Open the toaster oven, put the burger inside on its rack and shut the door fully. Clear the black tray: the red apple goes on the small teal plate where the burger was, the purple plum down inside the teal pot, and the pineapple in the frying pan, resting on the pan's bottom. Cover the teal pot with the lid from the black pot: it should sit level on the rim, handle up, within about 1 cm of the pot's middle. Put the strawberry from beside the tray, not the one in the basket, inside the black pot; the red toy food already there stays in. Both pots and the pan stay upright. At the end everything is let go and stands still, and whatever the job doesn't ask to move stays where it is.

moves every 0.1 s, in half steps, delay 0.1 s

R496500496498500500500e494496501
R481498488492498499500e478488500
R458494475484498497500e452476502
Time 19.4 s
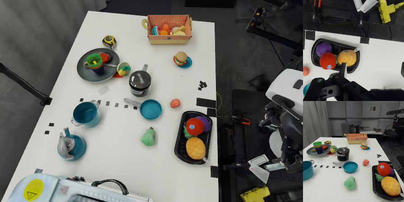C564 R575608274510599497501497400088e686536287

R426492460472496496500e416462503
R392488451461496495500e378450504
R359490448453496494500e340444507
R327496452449498494500e308448510
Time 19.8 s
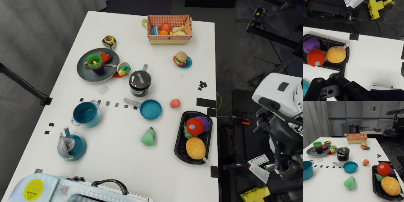C564 R565608267510598482503482402088e676532287

R302508460445502495500e282458512
R283522472446504497500e266474516
R268538487446508501500e259496520
R261554502448512502500e259520526
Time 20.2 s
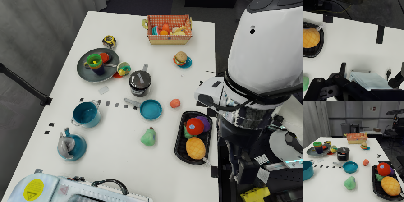C564 R538610261510589456500456410088e649528289

R265572518452516506500e268542530
R274586531458518507500e282562530
R289596542463518511500e302576531
R309598546469518513500e326584531
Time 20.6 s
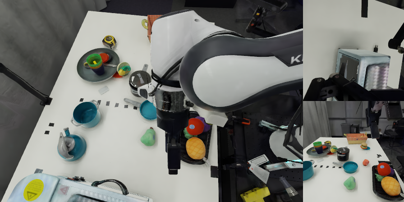C564 R507623264503577436494436423088e619533293

R334596550475518512500e352586528
R362586548481516512500e382582526
R391566539487514509500e411568521
R422540527491510509500e441548515
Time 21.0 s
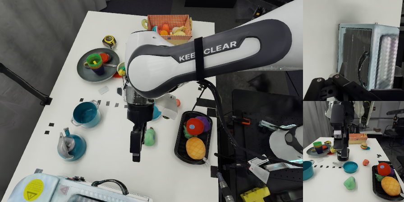C564 R487640271494569428490428431088e600544297

R449512514495506506500e469528509
R468492507497502506500
R480482504497502506500
R486480503496502504500
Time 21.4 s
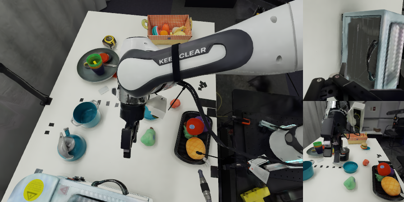C564 R482643273492568427490427432088e594548298

R488484503
R490486503
R492488503
R496492502
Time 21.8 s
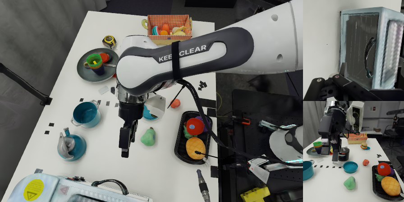C564 R481642273490568427490426433088e594548298

R500496500
hold
hold
hold
hold
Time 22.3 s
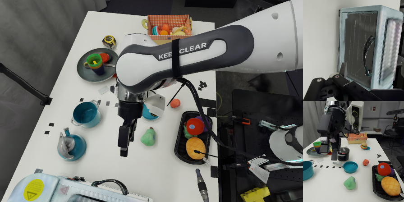C564 R480641273490567426490426434088e594548298

hold
hold
hold
R488520481500502500483
R475540462500506500483
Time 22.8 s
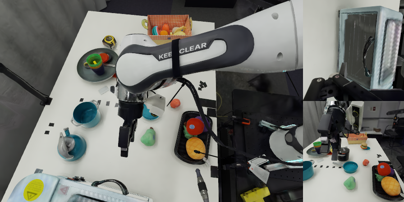C564 R481641273490567426490426434088e594549298

R468550453502506500483
R459566441504508502480
R452572436504510502483
R453564442504510502483
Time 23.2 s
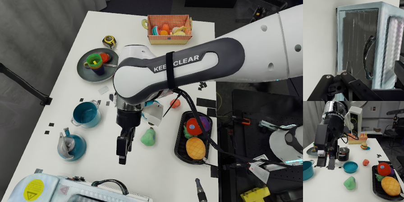C564 R477648266488566426489425435058e591551296

R453566440504510500483
R453566440504510500488
R458556449504510500488
R461556447504508500500
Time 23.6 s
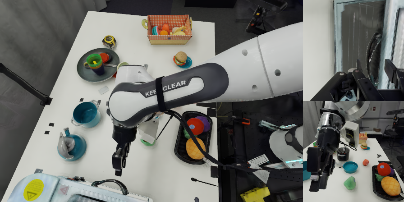C564 R473657257486566426487425435041e587556293

R465556445504508500500
R472542458502506500500
R478528474502506500500
R483514487
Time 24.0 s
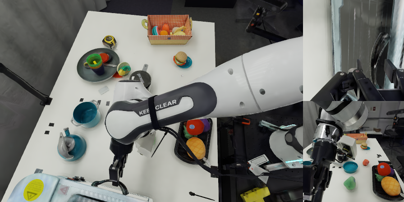C564 R470663250486566426487425435041e584560291

R484506497504506500500
R486502499504504500470
R488504499504504500470
R492506497504504498471
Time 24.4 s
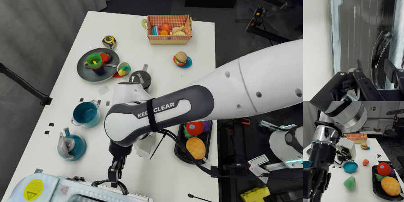C564 R469663251485566427487425435026e583561291

R496508496504504498485
R498508496
R502508498
R502504500
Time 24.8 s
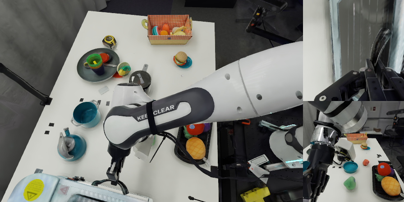C564 R468664250483567428485426435012e583561291

hold
R502500504
R502498504
R502500504
R508508529
R513516557
R519530579
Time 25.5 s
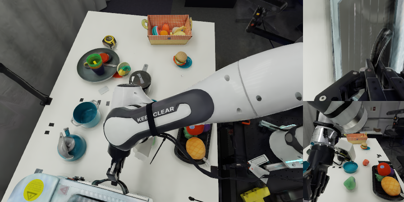C564 R468665251483568428484427434012e582561291

R526542590
R531554586494496502500
R535562577490494503500
R531566564484494503500
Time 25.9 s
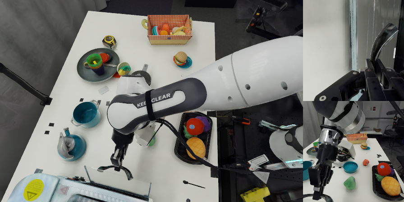C564 R470672265483568429483427434012e581564296

R526568552480494506500
R519570539477496508500
R508568529473498510500
R502570518471498510505
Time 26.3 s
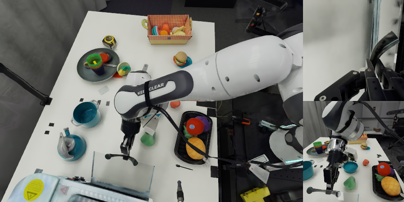C564 R475685275484565425484424437012e578570302

R497572510471498510505
R501520532475498510509
R505466556481498510500
R505402562485500509526
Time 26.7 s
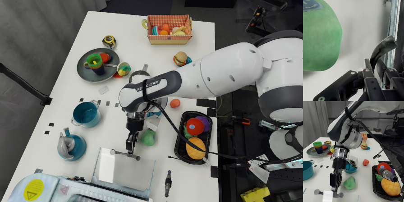C564 R476695279484558420485418444020e576577307

R513360563489500509523
R522338552493498509540
R536336543496498504533
R549344536498498500540
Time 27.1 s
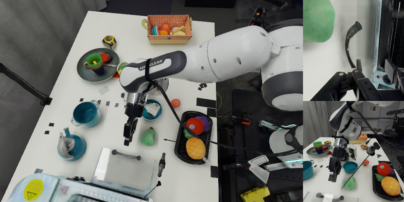C564 R474677290481554418488416447055e580572311

R555350534498498498533
R552394520496498498522
R543436508496498498510
R536472497
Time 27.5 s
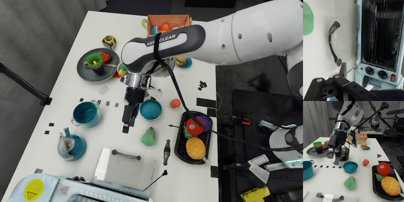C564 R477659295481555419488416446088e585562311

R531492491
R527496490
R523492490
R519488492
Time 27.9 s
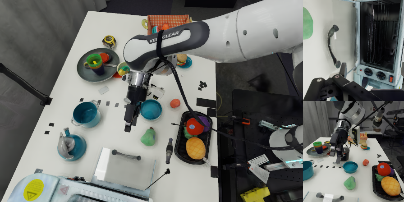C564 R480660295482554418487416447088e587560311

R514486497
R508486499
R504490502
R502496502
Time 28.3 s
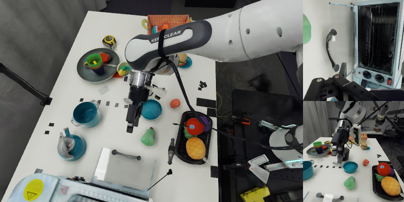C564 R481658294482554418487416448088e587559311

hold
R498504502
R496504500
R494502501
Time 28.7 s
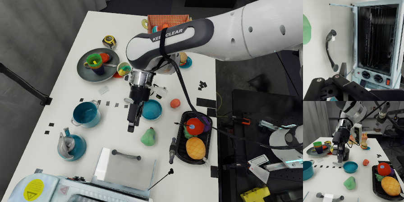C564 R482658294482554418488416448088e588558311

R494502501
R494502501
R494502501
R494502501
R494502501
R494502502498504500500e498504502
R495502512494510497500e499504506
R496504526485522491500e503502512
R500508546479536484500e508500519
R506510566468550475500e512498527
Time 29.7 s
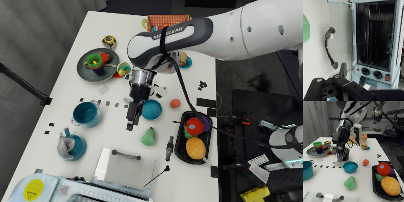C564 R481658297476550417483413453088e588559313

R511510585459562467500e519494533
R515510605453572464500e523492538
R523510627445582461500e529488540
R530512646436588459500e534486541
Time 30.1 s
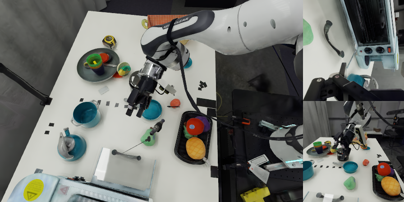C564 R481660313453536419459410483088e590559318

R542514665430594460500e538484543
R557518682425598462500e542482543
R577520694421602464500e546480540
R597524705419604469500e549476538
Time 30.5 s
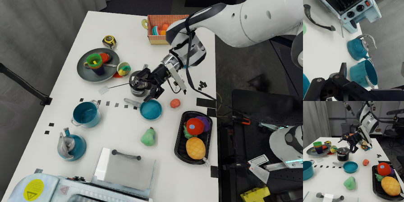C564 R486664342421522442450423539088e595559326

R620528707418604475500e551474536
R644530705418604481500e553472532
R665532695419602487500e554470528
R681532677423600494500e554470522
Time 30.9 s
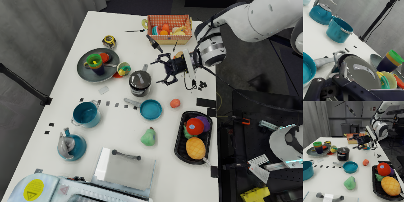C564 R504671378402516486480452586088e601559333

R692530657428594500500e554468518
R694528632436588503500e551468514
R688522607442580507500e549470510
R673516582451570510500e545470504
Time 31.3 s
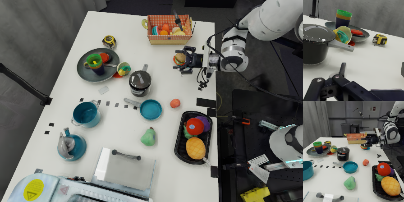C564 R533679404406518529526482595088e607558337

R649510558459558509500e538472501
R617504534469546509500e530474495
R579496513477530508500e523476492
R542490496485516507500e517478489
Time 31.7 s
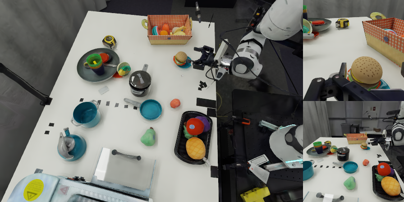C564 R553683414416521551551497586088e610557340

R517484489488508505500
R507482487492504505500
R503482486494502504500
R503482484494502502500
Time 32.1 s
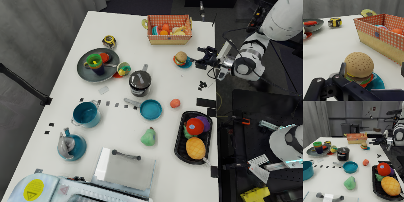C564 R555683415418521553554499584088e611556340

R503482484494502502500
R501484486494500502500
R499488488
R497494492
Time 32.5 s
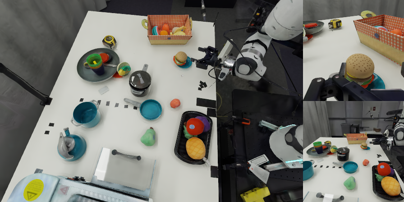C564 R556681413418521553554502584088e612555339

R498502494
R496506496
R496508498
R496508500
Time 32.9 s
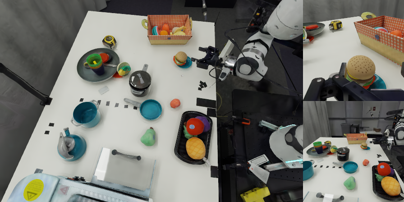C564 R556681412418521553554503584088e613553338

R498506502
R498504504
R498504504
R498504504
R498504504
R498504504
R498504504
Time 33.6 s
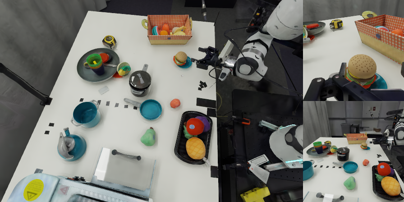C564 R555681412418522552554503584088e612553338

R500504504
R500504504
R502504502
R502506502
R484528505
R464550507500500498500
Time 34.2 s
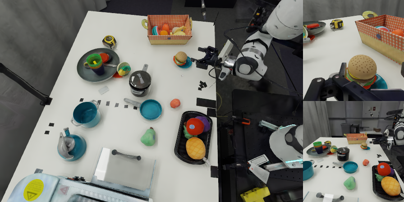C564 R555681412417522552554503584088e612555339

R458556507
R441564515498502498500
R432566524
R442550523e480546526
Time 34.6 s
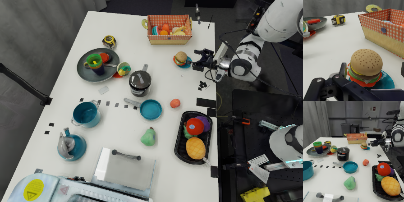C564 R549689414417523550552503585088e608560341

R434542532e486546527
R433536542502506498500
R455522540504508500500
R472512530504508500500
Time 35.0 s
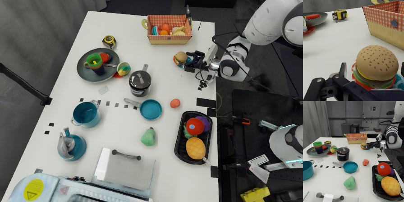C564 R539695417416525549552504586088e605566344

R489506517504506500500
R501504510504506500500
R503500508502508500500
R502498506502506500500
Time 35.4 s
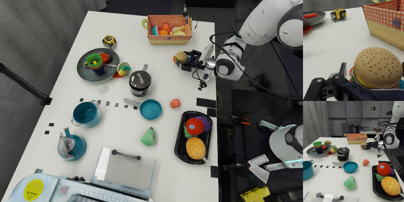C564 R538696419417524550552504585088e604568345

R500498504504506500500
hold
R500498500502502500460
R500498500500500500460
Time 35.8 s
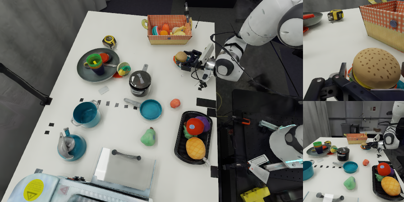C564 R538696419418524552554502584087e605568346

R502498500500500500460
R502498500500500500467
R502500498500500500473
R502500498500500500474
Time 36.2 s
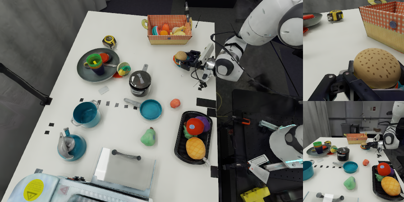C564 R538696420418523552554502584066e605568346

R502500498500500500474
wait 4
R497456486500484498490
R492412475500468498490
R482402449500460498490
R478402434498462498490
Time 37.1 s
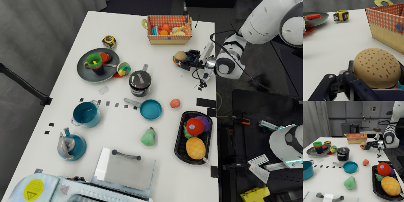C564 R536691417413524543545500590066e606565344

R473420414498466498490
R477446420496474500490
R472464410496474500490
R466472405494472501490
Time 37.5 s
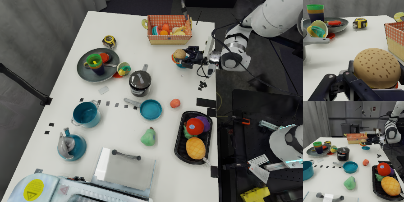C564 R533682409408524532533499594066e609558340

R459472395496468500490
R467472416496472500490
R467468414496472502490
R466468410496470502490
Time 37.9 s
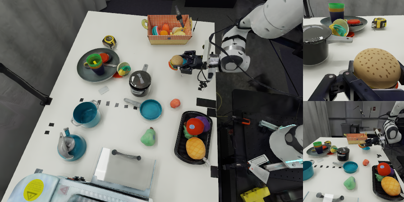C564 R527682397406526520521499598066e608556338

R464468401496466502490
R469470414496472502490
R466470410496470502490
R466470407496470502490
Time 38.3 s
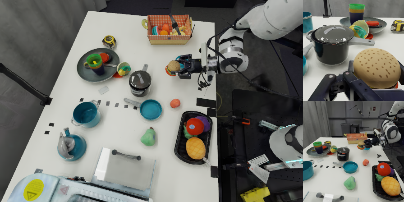C564 R523681386404526508508498600066e608555335

R463470397496466500490
R469472412496472500490
R468472410494472501490
R468472408494470501490
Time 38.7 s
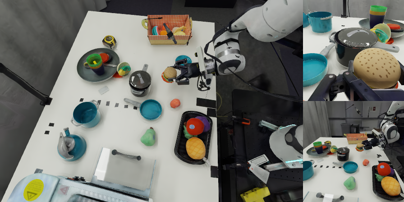C564 R517680374404526495495497600066e606554333

R466472401494468501490
R473472416494472501490
R471472412494472499490
R468472410494470499490
